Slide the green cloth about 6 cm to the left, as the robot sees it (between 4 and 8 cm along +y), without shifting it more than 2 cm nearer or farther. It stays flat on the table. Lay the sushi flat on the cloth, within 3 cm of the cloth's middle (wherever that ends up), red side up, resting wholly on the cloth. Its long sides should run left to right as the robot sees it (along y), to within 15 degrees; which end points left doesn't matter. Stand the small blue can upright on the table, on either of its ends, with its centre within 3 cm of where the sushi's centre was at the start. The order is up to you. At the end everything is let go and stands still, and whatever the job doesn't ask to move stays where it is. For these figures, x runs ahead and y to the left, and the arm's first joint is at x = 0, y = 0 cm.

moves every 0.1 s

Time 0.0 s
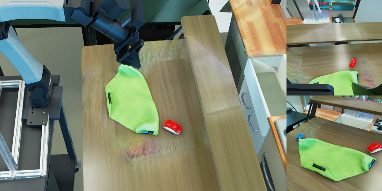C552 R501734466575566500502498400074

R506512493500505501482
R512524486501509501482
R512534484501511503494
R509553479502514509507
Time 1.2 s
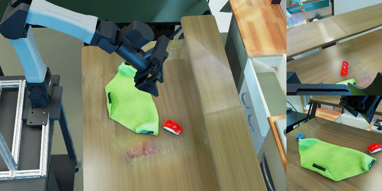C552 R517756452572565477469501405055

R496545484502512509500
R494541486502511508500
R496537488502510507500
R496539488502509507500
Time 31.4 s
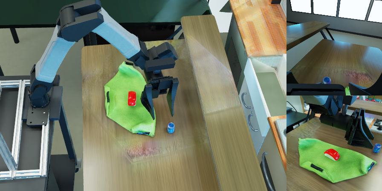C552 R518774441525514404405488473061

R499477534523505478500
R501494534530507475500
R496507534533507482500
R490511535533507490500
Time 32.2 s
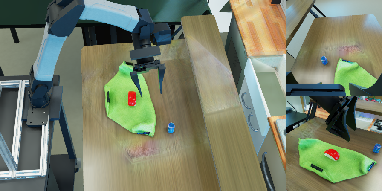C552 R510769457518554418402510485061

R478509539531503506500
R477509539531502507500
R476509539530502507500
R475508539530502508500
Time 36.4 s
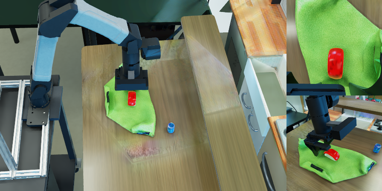C552 R493789482500598479400500498061

R503503528
R504503540
R503503547
R501503547
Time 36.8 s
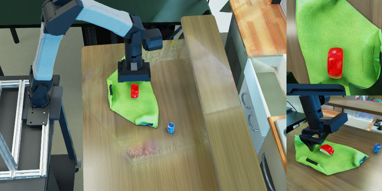C552 R495789490501598478400501496061

R500501536
R499499527
R504492519503502499500
R509485518504501495500
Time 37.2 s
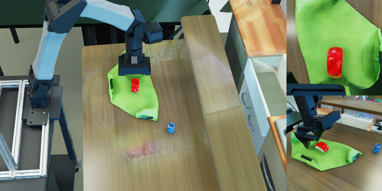C552 R496789497501597477400500497061

R513463518505500493500
R517440518505500492500
R521443515505501490500
R526455513505502487500
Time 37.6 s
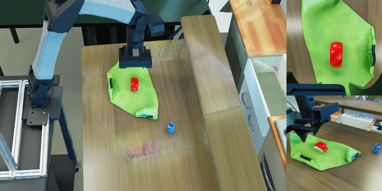C552 R496782500498598480400498496061

R517468508503502489500
R514470506502502490500
R515471506502502489500
R515471506502502489500
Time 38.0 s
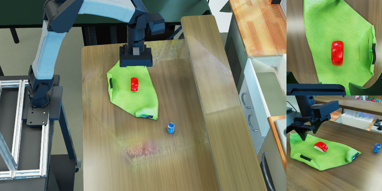C552 R497780501500598481400499497061

R514474505502501490500
R510481503501501493500
R504491500500500497500
hold
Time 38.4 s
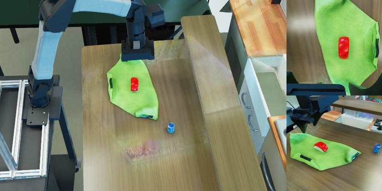C552 R500774502507598483400507498061

R499502498
R499502498
R499501499
R499501499
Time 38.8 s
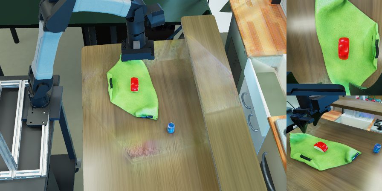C552 R500774502507598483400507498061

hold
hold
hold
hold
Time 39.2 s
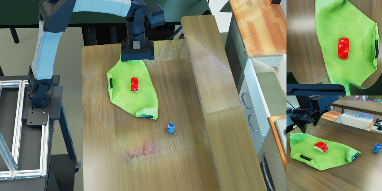C552 R500774502507598483400507498061

hold
hold
hold
hold
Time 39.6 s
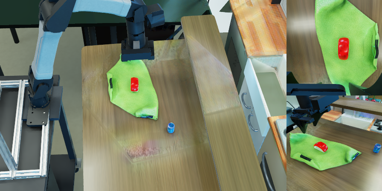C552 R500774502507598483400507498061

hold
hold
hold
hold
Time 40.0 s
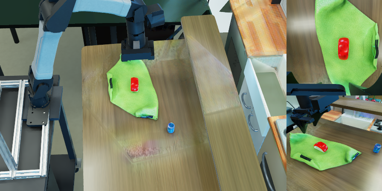C552 R500774502507598482400507498061

done
